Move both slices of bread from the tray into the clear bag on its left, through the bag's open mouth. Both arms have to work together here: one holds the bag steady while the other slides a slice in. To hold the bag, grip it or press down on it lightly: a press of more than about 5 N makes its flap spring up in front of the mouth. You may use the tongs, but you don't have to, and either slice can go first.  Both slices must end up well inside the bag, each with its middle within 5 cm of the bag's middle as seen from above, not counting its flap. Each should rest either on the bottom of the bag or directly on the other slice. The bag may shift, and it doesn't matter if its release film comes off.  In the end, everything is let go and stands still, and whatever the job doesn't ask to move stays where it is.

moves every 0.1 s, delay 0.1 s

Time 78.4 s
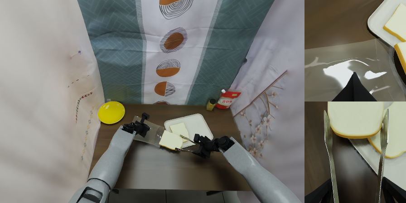C553 R567730332446582521539502592068e616640223 L496730367551573546577485438000e452646244 E500553

L501502502
L501502501
L501503500
L500504500
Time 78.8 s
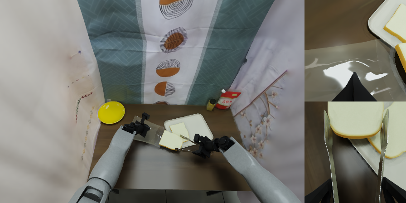C553 R567730332446582521539502592068e616640223 L496731367551573546577485438000e452646245 E500553

L500500500
L500500500
hold
hold
L500501500
L500502500
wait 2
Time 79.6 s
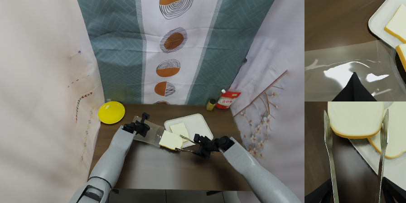C553 R567730332446582521539502592068e616640224 L496731368551572546577485438000e452646245 E500553

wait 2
R496502507
R492504513 L500502499
R484504518
R476504518
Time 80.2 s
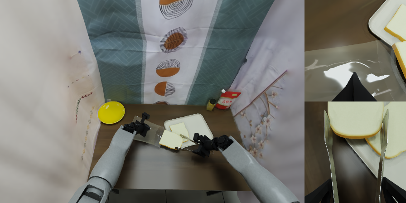C553 R566732335447582521540502592068e613641227 L496731368551573546577485438000e452646245 E500553

R469505517
R467507515
R466508516
R465508517
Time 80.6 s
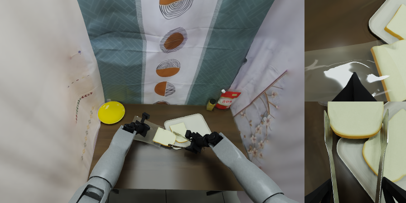C553 R554735341447582521539502592068e605643233 L496731368551573546577485438000e452646245 E500553

R465507517
R465506517
R466505517
R467504516
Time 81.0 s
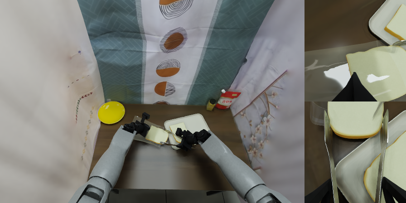C553 R542738346447582522540501592068e595645240 L496731368551573546577485438000e452646245 E500553

R470503514
R472502513
R479501511
R484500508
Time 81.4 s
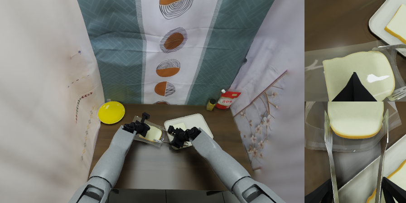C553 R531740351447582522539502592068e587645245 L496731368551573546577485438000e452646245 E500553

R491500505
R495501503
R498501502500500500509
hold
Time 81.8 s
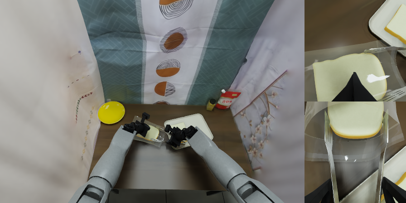C553 R529740352447582521540502592068e585645247 L496731368551573546577485438000e452646245 E500553

R499499501500499500514
hold
R499499501500500500496
R500499501500500500490
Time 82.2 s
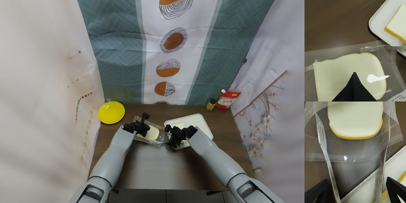C553 R529740352447582522539502592076e585645248 L496731368551573546577485438000e452646245 E500553

R501501499
R502501498
R508500496
R513500493
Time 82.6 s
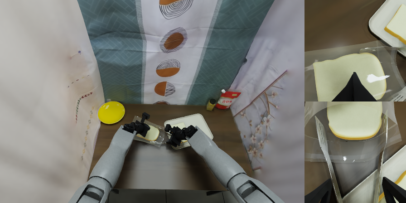C553 R529739352446582522539501592069e586644247 L497731368551573546577485438000e452646245 E500553

R519500491
R524503487
R517503490
R514501491499500500493
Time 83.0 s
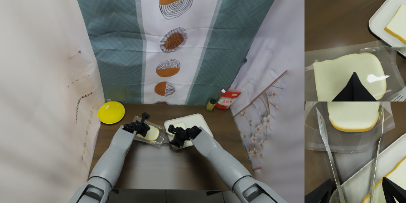C553 R537739350447582522539501592069e590645245 L497731368551573546577485438000e452646245 E500553

R511498493500500500493
R510496493500500500495
R512499493
R510502493
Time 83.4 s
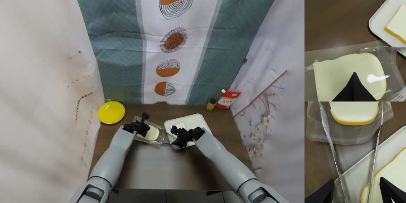C553 R539737348447582522538500592062e593645242 L496731368551573546577485438000e452646245 E500553

R508501494499501500494
R507499495499501501494
R508499494
R508500495
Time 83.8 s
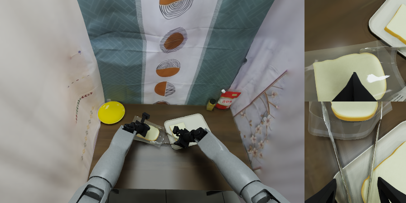C553 R541737348446581522539501592056e595645241 L496731368551573546577485438000e452646245 E500553

R506501495
R504501495
R503501496
R503501497
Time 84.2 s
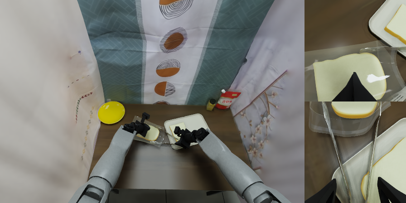C553 R542736347446581522539501592056e596645240 L496731368551573546577485438000e452646245 E500553

R503501497
R502501497
R502502497
R502502497
R502501497
R502501498
hold
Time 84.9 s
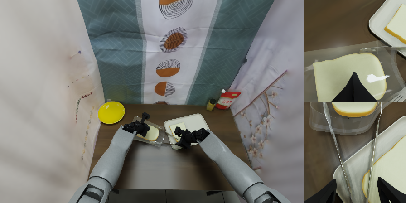C553 R543737346446582522539501592056e596645240 L496731368551573546577485438000e452646245 E500553

hold
hold
R493502503501499501509
R486503506502498502509
R478505510502496503521
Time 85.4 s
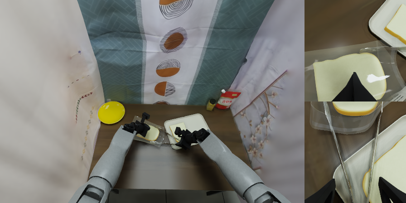C553 R543738346446581521539502592064e595645241 L496731368551573546577485438000e452646245 E500553

R471502514503495504516
R477498513503497503509
R483501511502498502510
R486506508502498501509
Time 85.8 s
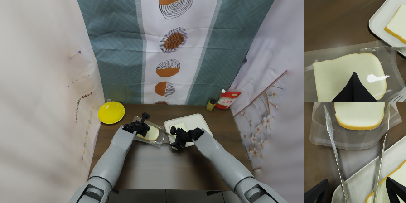C553 R534739349440578521534501594082e589644246 L496731368551573546577485438000e452646245 E500553

R489507507501499501506
R489506505
R490506505
R493506505
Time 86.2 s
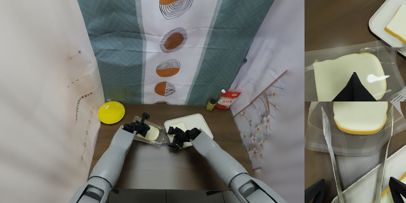C553 R531743350440577520534502594088e585644249 L496731368551573546577485438000e452646245 E500553

R494505504
R495504504
R495505504
R496504504
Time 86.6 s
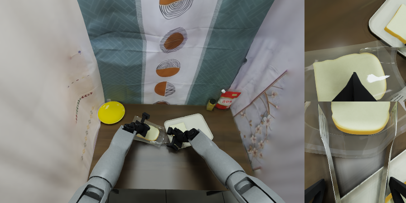C553 R530746351440577520534502594088e583644251 L496731368551573546577485438000e452646245 E500553

R496501504
R496500503
R497499503
R498499502
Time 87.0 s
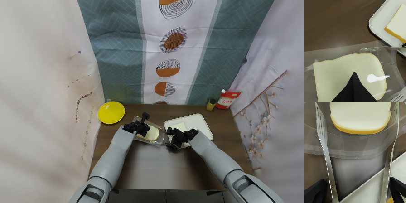C553 R530746351440577520534502594088e582643252 L496731368551573546577485438000e452646245 E500553

R498499502
R498499502
R498499503
R499499502
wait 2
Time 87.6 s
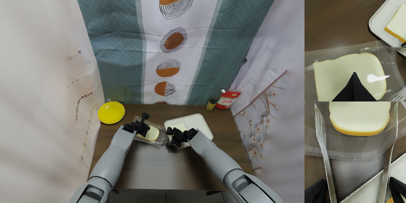C553 R529746352440577521534501594088e581643252 L496731368551573546577485438000e452646245 E500553

hold
R500502500500500499496
R501503501
hold
hold
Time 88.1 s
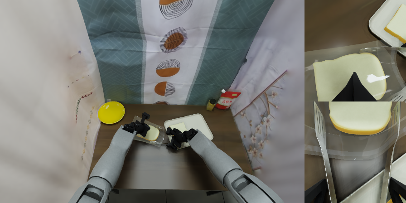C553 R530747351440578521533501594084e581643252 L496731368551573546577485438000e452646245 E500553

R499499501501499500488
R499499501501499500488
R500500501500500500494
hold
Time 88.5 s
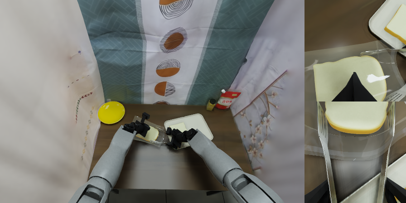C553 R529747352440578521533500594072e581643253 L496731368551573546577485438000e452646245 E500553

hold
hold
R500496500499501497500
R501491499497501493500
R503488498497501491500
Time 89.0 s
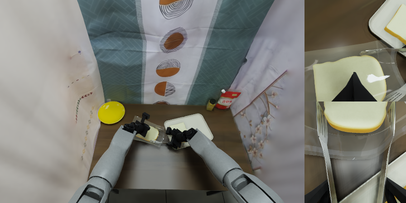C553 R529745352445581520534500594072e582643252 L496731368551573546577485438000e452646245 E500553

R507489496497502492500
R516495491498501495500
R521501487
R518505489
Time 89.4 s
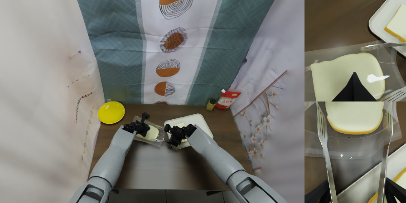C553 R532741352450585519535499594072e586644249 L497731368551573546577485438000e452646245 E500553

R516503489499500500492
R513498492500500500492
R511496494500500500495
R511498494
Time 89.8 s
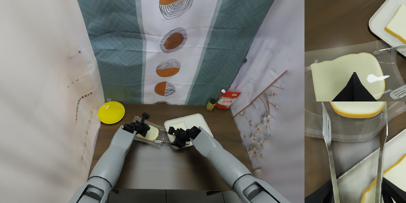C553 R537741349451585519534499594064e590644246 L497731368551573546577485438000e452646245 E500553

R511499494499501500493
R509499494499501501493
R508499494
R507499495
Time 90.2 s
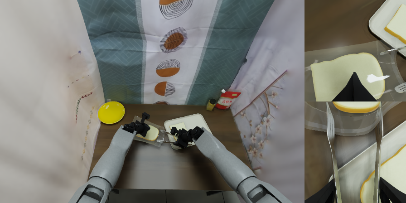C553 R541740348451585519535500594057e593644244 L497731368551573546577485438000e452646245 E500553

R506499496
R505499496
R504500497
R502501497
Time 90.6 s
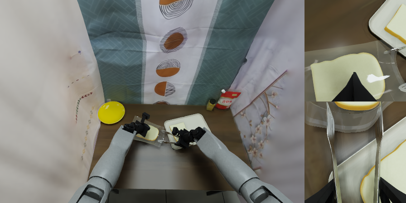C553 R542739347451585519535499594057e594644243 L497731368551573546577485438000e452646245 E500553

R502501497
R501501498
R502501498
R501501498
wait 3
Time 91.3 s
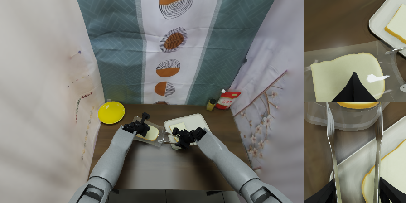C553 R542740347451585518535500594057e595644243 L497731368551573546577485438000e452646245 E500553

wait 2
R506492498
R512485495
R522478489501501499500
R529477483501504499500
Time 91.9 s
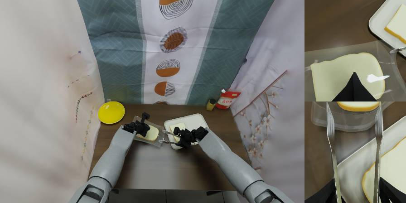C553 R546734346451585519536500593057e599644238 L496731368551573546577485438000e452646245 E500553

R525486477500511500500
R518496474500517500500
R509502470500518501500
R502503465500518502500
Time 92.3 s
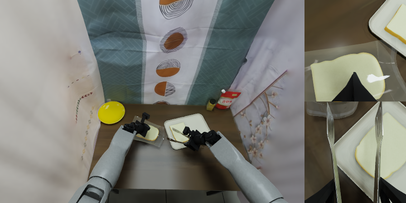C553 R556728339456584531555498583057e605645223 L497731368551573546577485438000e452646245 E500553

R504503467500519502500
R505501470500519502500
R505501471500519502500
R504501471501519502500
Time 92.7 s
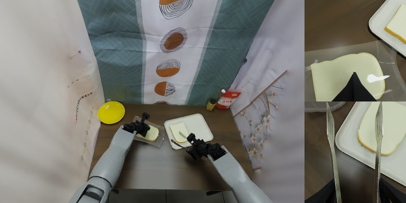C553 R561728329466583543577498564057e600647205 L497731368551573546577485438000e452646245 E500553

R504500471501519502500
R503501469500519502500
R503501472500520502500
R502501475500519502500
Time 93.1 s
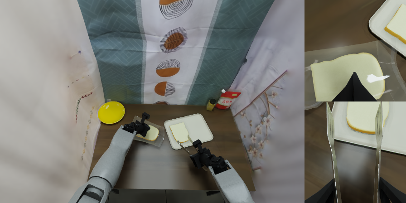C553 R566727319479582553592498540057e590647190 L497731368551573546577485438000e452646245 E500553

R497502484500511502500
R495508494500507502500
R499512502501506500500
R502509507502506500500
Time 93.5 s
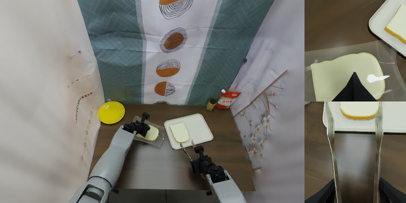C553 R566730314485582555596499527057e581647183 L497731368551573546577485438000e452646245 E500553

R496507507
R496506508
R499504510
R499503511
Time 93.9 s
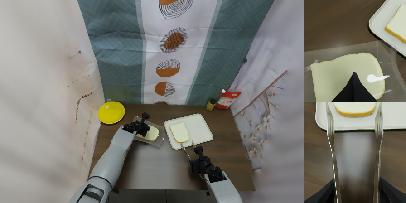C553 R566734315485582555597500525057e578648185 L497731368551573546577485438000e452646245 E500553

R497503509
R497503508
R497503507
R497501505
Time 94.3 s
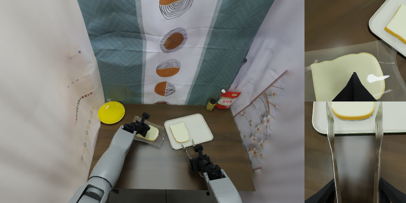C553 R566735317486582556597500525057e577648187 L497731368551573546577485438000e452646245 E500553

R497499504
R497499503
R497499503
R498498504
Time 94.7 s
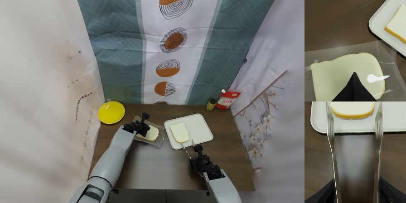C553 R566735318486582556597500524057e577648187 L497731368551573546577485438000e452646245 E500553

R498499503
R499499502
hold
hold
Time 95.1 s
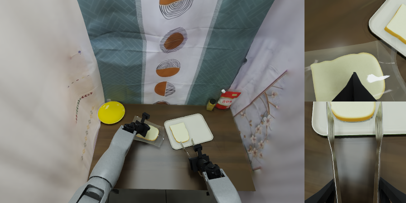C553 R565735318486582556597500525057e577649189 L497731368551573546577485438000e452646245 E500553

hold
R499504503499500499500
R497508507498500499500
R496510511497500499508
R497509512498500499508
R498508512499500500508
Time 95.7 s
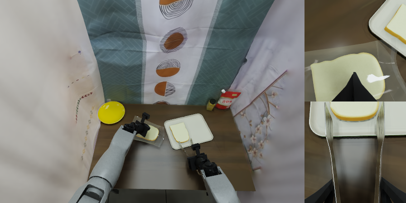C553 R564739321487583554597500525064e576649193 L497731368551573546577485438000e452646245 E500553

R498508512499500500500
R497506513
R495504514
R495502514
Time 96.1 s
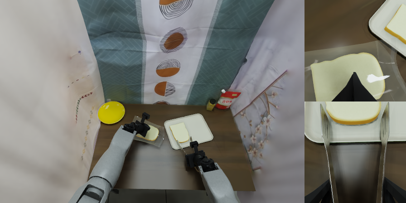C553 R563742325487584553597500524068e575650198 L497731368551573546577485438000e452646245 E500553

R496501515
R498500511
R499499508
R500500503500499500486
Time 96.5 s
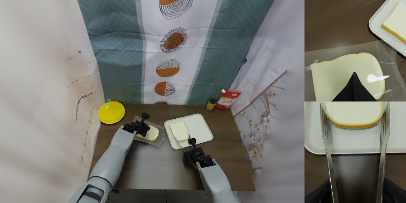C553 R561742330486584553597500525068e574651202 L497731368551573546577485438000e452646245 E500553

R500500501500499500486
R501500500500500499490
R501500500500500500491
R500500500500500500491
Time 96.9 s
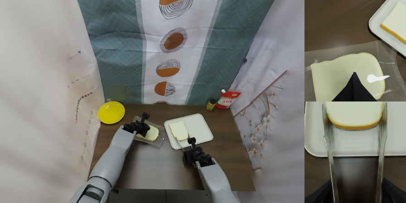C553 R561742330486584553597500525064e574651202 L497731368551573546577485438000e452646245 E500553

R501492500
R501483500
R503474499500498500490
R505471497500496500490
R512483493499490499490
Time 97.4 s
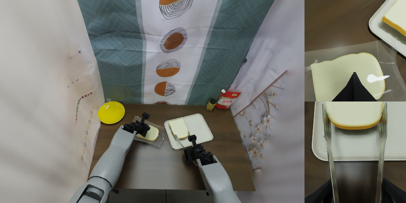C553 R561732331484583553596501527064e578650201 L497731368551573546577485438000e452646245 E500553

R515495492499484499490
R521500493500482499490
R525500496500482498490
R524498501501482498490
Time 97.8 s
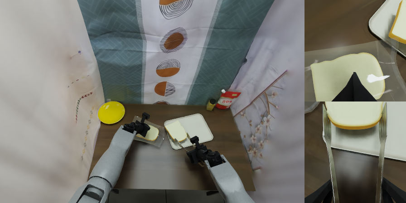C553 R565732327472584546587502550064e593648201 L497731368551573546577485438000e452646245 E500553

R520495504501482499490
R519496504501482499490
R517498503501481499490
R517497504501482498490
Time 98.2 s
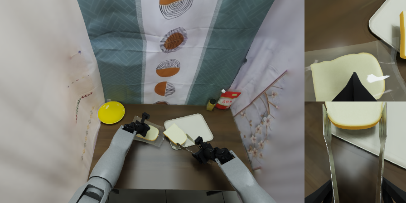C553 R570731327459583538570502571064e608644207 L497731368551573546577485438000e452646245 E500553

R517497506501482498490
R514497507500482499490
R512496508500482500490
R505497512501487499490
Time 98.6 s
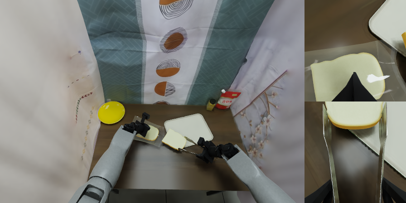C553 R574732327451584525549502587064e617641216 L497731368551573546577485438000e452646245 E500553

R500499512501492499490
R494499508501495500490
R491500504
R492502503
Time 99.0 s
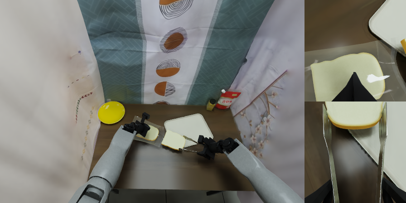C553 R574731331450584523541500591064e618639221 L497731368551573546577485438000e452646245 E500553

R491501503
R491501503
R493501503
R494500503
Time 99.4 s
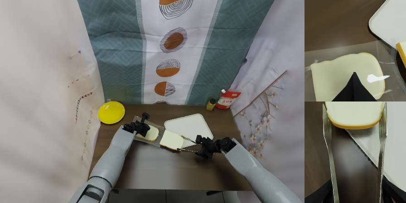C553 R571732331450584522541500591064e617640222 L497731368551573546577485438000e452646245 E500553

R497499502
hold
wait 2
R494501505
R488501509
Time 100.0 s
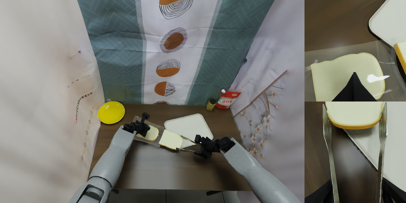C553 R570732332450584522541500591064e615641224 L497731368551573546577485438000e452646245 E500553

R477502513
R472503514
R468503515
R467503515
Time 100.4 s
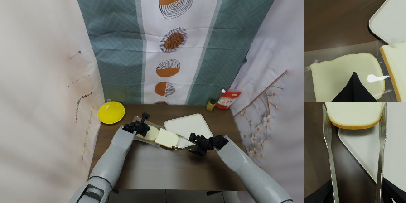C553 R561734336450584522541501591064e609643228 L497731368551573546577485438000e452646245 E500553

R468503516
R468502516
R470502515
R473502513
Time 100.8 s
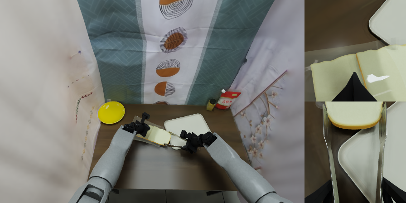C553 R549736341450584522541500591064e601644234 L497731368551573546577485438000e452646245 E500553

R475503512
R476503512
R481503509
R486501507
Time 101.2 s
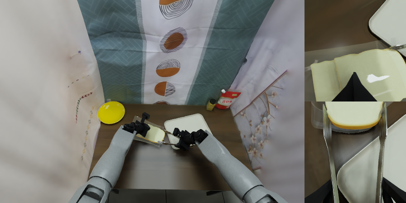C553 R540737345450584522541500591064e595645238 L497731368551573546577485438000e452646245 E500553

R492501504
R496501503
R500501502500500500514
R499500501
